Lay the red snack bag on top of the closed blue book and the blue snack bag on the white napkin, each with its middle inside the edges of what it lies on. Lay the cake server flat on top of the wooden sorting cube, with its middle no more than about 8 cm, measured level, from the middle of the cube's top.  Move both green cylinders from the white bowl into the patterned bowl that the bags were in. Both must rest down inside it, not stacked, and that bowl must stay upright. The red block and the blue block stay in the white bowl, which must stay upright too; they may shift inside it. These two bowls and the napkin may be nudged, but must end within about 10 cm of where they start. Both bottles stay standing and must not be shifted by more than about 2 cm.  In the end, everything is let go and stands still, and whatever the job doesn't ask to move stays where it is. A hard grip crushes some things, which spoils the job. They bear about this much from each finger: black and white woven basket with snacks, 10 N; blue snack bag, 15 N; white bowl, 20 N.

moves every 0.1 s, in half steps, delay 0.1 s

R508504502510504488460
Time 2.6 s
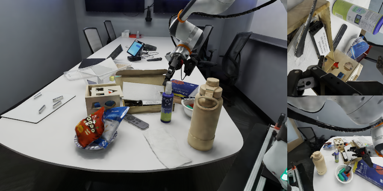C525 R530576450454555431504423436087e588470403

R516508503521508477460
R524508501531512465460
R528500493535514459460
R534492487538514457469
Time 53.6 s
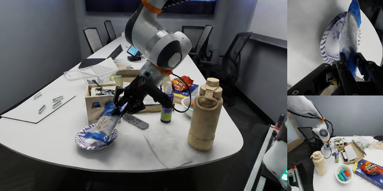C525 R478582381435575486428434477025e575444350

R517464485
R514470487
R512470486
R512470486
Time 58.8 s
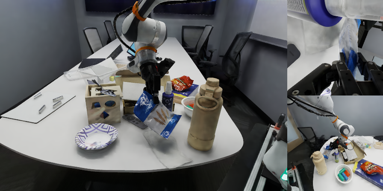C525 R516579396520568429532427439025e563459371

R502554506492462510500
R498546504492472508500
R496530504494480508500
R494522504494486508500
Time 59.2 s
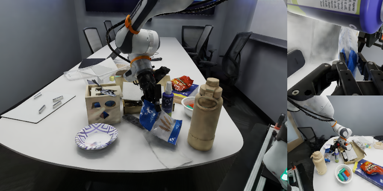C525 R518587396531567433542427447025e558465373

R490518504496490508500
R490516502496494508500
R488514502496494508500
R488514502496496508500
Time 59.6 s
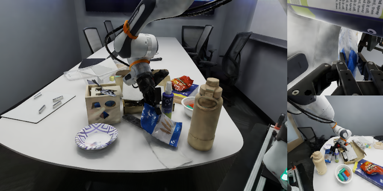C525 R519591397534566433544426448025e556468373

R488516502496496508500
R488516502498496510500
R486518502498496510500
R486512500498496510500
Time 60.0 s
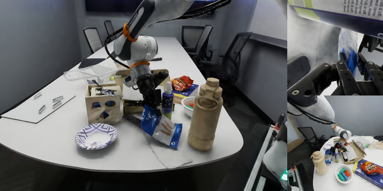C525 R519593397534566433543426449025e555469374

R486508500496496510500
R486504500496498510540
R484502499496498510540
R484502499496498510540
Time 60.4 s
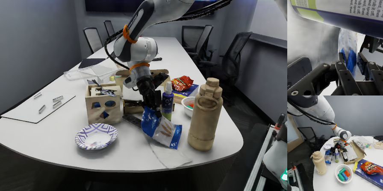C525 R519594397534566434544426449032e555470374

R484502497496498510532
R486502500498498508524
R492502500498498506515
R494500500500500504506
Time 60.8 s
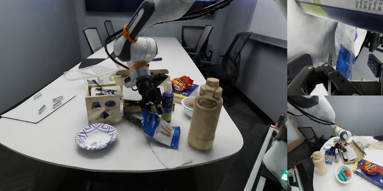C525 R518594397533566433546427450066e555470375

hold
hold
hold
hold
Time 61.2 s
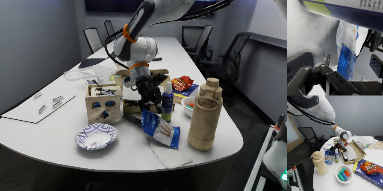C525 R517594397532567433548427450069e556470375

hold
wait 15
R496486512
R489474526
R483460541
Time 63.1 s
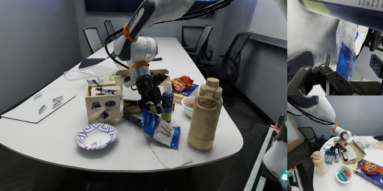C525 R517594397532567433548428450069e556470376

R476448555
R478446567500502496500
R479450575500504494500
R485464590506512490500
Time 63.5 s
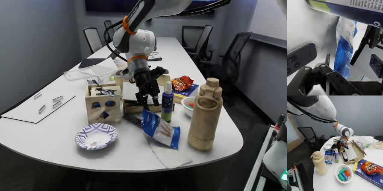C525 R513587403529569433549429449069e557469377

R490478600512520486500
R498492608517528485500
R504500608519534485500
R512504605521538485500
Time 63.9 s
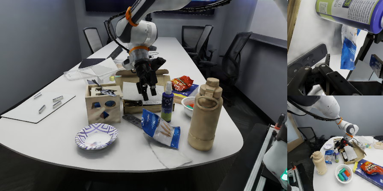C525 R512581416524573436541432439069e559470380

R516506603523542485500
R527504591524544487500
R535498577526546487500
R550492556526548487500
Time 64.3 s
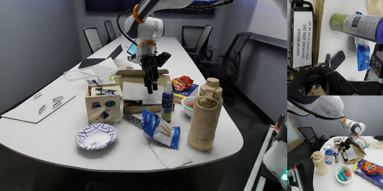C525 R516581431515579441523439424069e561469382

R565484536526548489500
R578478513526548489500
R586474497526548491500
R591472477524544491500
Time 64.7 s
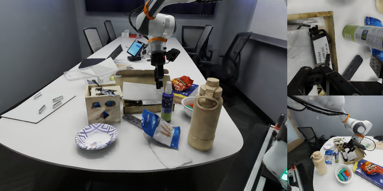C525 R525580440506587451501451413069e566462379

R595472467522540491500
R600474460522538491500
R602478460522536489500
R602484458524536489500
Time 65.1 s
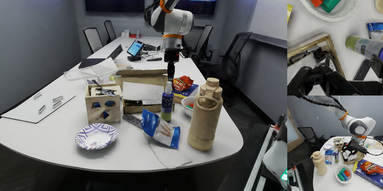C525 R539577439500592461480462410069e576450371

R600486458524538491500
R596496459526540491500
R593502461526542491500
R587512463526540493500
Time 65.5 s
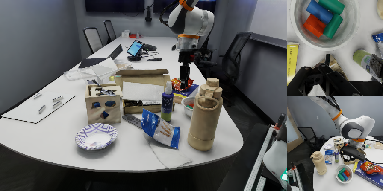C525 R554578435498596473460474412069e590442364

R581522467526540493500
R571530473526538495500
R559534478524534495500
R546530488520528495500
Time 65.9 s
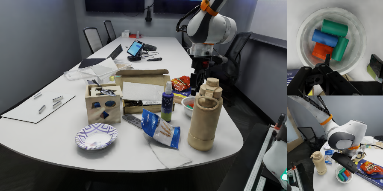C525 R567583429498599486441487420069e603437360

R536526497516522495500
R530522507514518495500
R526518513512516494500
R525516517510512494500
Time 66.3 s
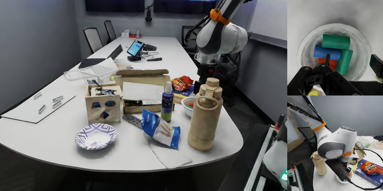C525 R571589425497600493432493427069e606437359

R523514519510510494500
R523514521508508494500
R521512523508506492500
R519512523506506492500
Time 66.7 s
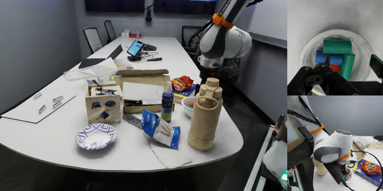C525 R573591424497600496428495430069e606437359

R519514525506506492500
R517514525506506492500
R515510525506504492500
R511506524504502494500
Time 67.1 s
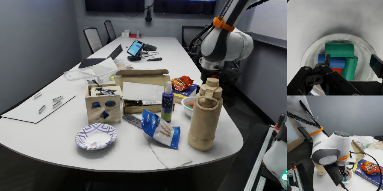C525 R574593423498600498427497432069e604437360

R507504526504502494500
R505502526
R505502526
R505500524
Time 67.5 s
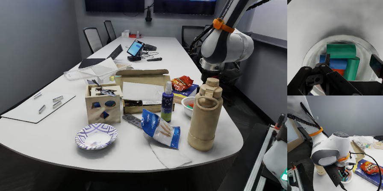C525 R575593424498600499426498433069e603437360

R503500520
R502500514
R502500508
hold
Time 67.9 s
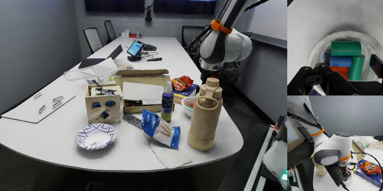C525 R576593427500600501425500433069e602438361

hold
R500498496
R498498496
R498498496
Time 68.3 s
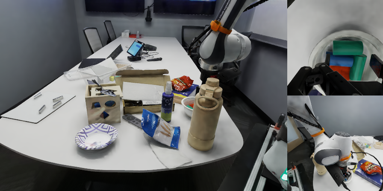C525 R576594427501600501426501433069e601438361

R498498496
R498498496
R498498496
R498496498
R498496498
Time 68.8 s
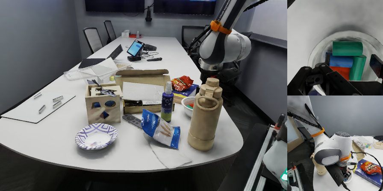C525 R576594427501600500426501433069e601438361

R498496498
R498496498
hold
hold
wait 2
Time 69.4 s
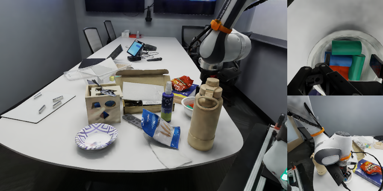C525 R575593427501600500426501433069e601438361

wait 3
R502508498
R502514500
R502518500
R500522502
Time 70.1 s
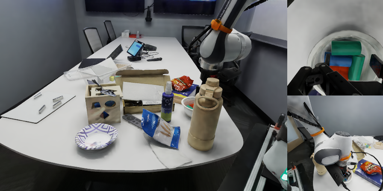C525 R575593426500600500425500434069e601438361

R502528506
R504528508
R505530514504494498500
R505530516504494498500
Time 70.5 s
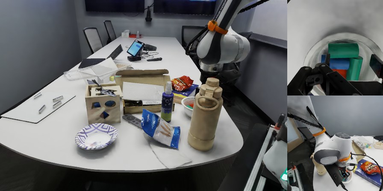C525 R575595425499600498424498434069e599438362

R505530518504494498500
R505530520504494496500
R503532520504496496500
R503530520504496496500
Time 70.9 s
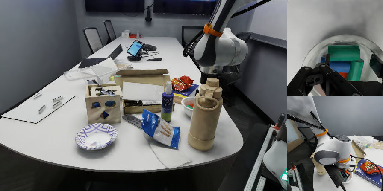C525 R575598425499600498425498434069e596440363

R503532520504496496500
R505532518504496496500
R505532518504496496500
R505534516504494496500
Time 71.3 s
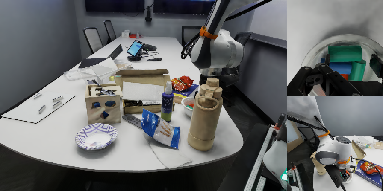C525 R575600425499600498425498434069e592441365

R506530510504494496500
R508528506504496496500
R508524504504496496500
R508520506504496498500
